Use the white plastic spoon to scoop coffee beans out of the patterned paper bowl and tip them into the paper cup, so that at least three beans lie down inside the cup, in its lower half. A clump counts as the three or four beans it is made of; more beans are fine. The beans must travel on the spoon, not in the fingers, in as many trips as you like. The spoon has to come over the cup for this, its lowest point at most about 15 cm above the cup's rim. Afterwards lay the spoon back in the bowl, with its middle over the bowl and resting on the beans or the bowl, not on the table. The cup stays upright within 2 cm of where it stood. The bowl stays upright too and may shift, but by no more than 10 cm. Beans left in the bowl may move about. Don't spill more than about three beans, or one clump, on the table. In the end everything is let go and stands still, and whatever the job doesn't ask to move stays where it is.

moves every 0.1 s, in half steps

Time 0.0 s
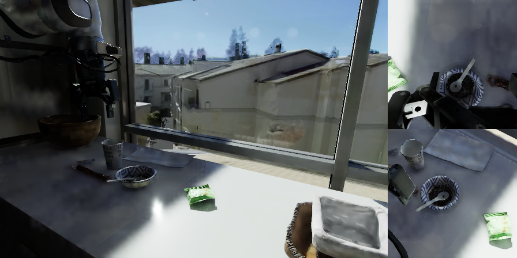C513 R431531411510599492406512531087e392426309

R501520510504504498500
R505540518506508498500
R508566529512514497500
R509584537514518497500
R511592537516520495500
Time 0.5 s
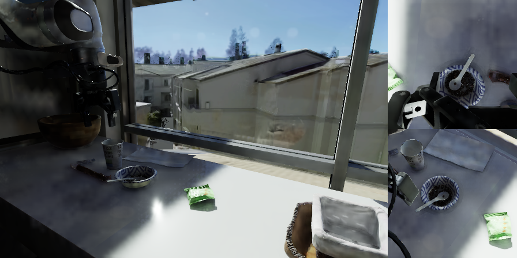C513 R431540415509600497408510537087e394426312

R515596537517522493500
R516596535519524493500
R514594533519524493500
R512596529521526493500
R512596527521526493500
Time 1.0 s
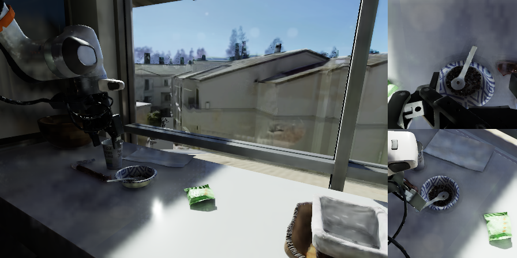C513 R433557421513599507414508551087e399427323

R508592525521526493500
R506594522522528496500
R505590520524528496500
R503580516524526498500
R503570512520522499500
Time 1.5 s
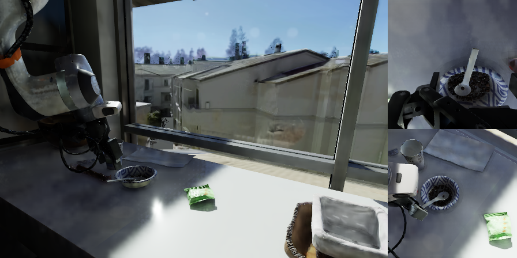C513 R434574423520596517423504564087e407430334

R503556510514518501500
R503544512512514501500
R501530518508510501500
R501524520506506500500
R501520518
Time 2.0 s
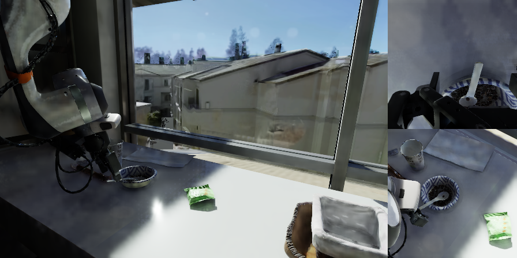C513 R434581423521596520428501569087e412433340

R501520518
R501522514
R501516514
R501516514
R501516514
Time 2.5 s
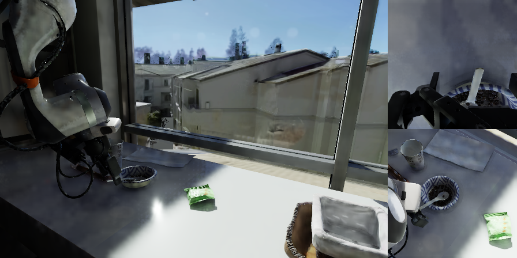C513 R434584423521596520428501570087e413435343

R501512514
R501508512
R501504512
R501500512
R501500512
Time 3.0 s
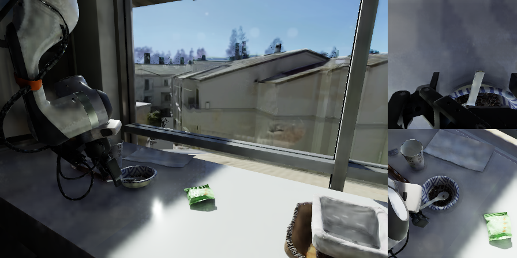C513 R434586423521596520428501570087e414436344

R501500512
R501500510
R500502506
hold
hold
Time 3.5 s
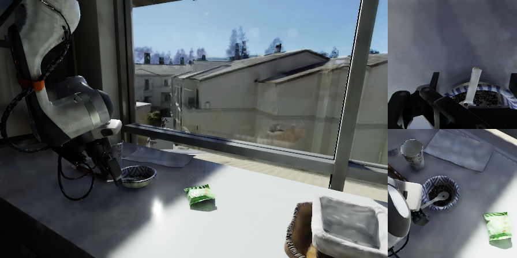C513 R434586425521595521428500570087e414436345

hold
hold
hold
R500498500500500500460
R500498500500500500460
R500498500500500500460
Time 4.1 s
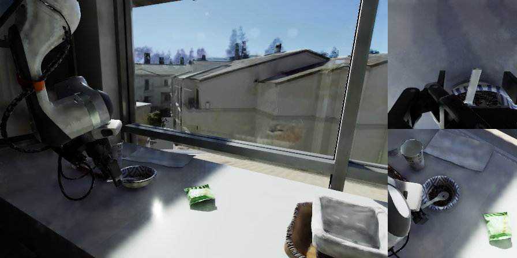C513 R434586425521595522428500570069e414436345

R500498498500500500460
R500498498500500500460
R500498498500500500460
R500498498500500500460
R500498498500500500467
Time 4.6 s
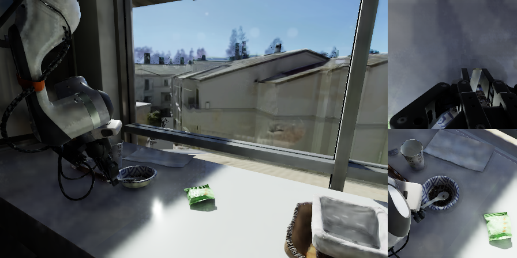C513 R434586425521595522428500570016e414436345

R500498498500500500478
R500498498500500500488
R500498498500500500490
R500498498500500500490
R500498498500500500490
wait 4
R498484498494500506490
R496470498487500511490
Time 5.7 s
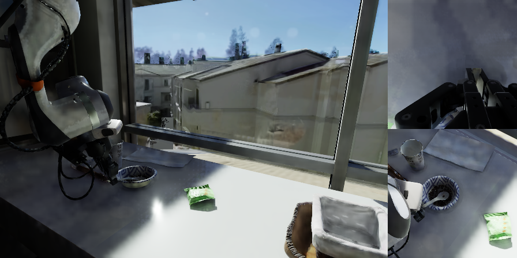C513 R434585426519596521429499571010e414436345

R496458496481498517490
R495460486479496515490
R489452479475494520490
R486450477468494526490
R483446481464494530490
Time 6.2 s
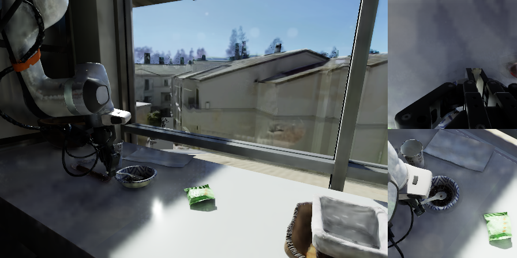C513 R432578424506600507430499571010e412433339

R482444493464494534490
R482448501463496536490
R482456505463496538490
R483464511463496540490
R483478517463496542490
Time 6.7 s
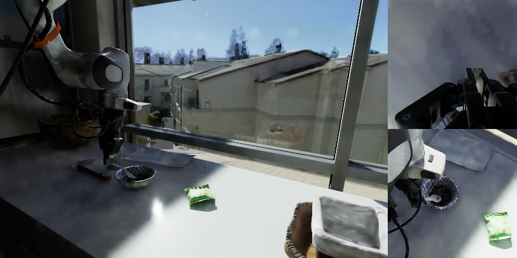C513 R431567422488598485430503571010e413433339

R482490523463496544490
R490510527471498536490
R496526530482498529490
R504532534489498521490
R512528533493498516490
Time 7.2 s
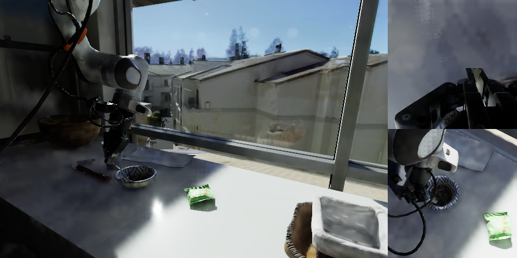C513 R431568425474593472429502571010e421440347

R518520535495498512490
R524518534495498508490
R526518534496496506490
R528518532496496506490
R528520532496496506490
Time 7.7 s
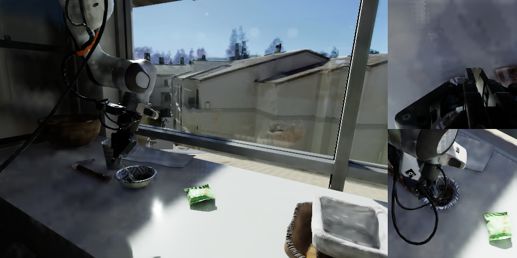C513 R435570431472592473430500571010e426444351

R530522534496496504490
R532524534496494504490
R530526534494494504490
R520526525498494500490
R511528517502496494490
